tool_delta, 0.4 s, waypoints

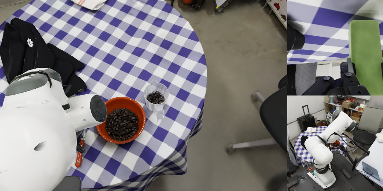R -383 758 264, -80 59 9, -12 -2 -99, 30. Camera 822, 0 90 44, 100 0 0

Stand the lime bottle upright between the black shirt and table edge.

R501502502501499498470
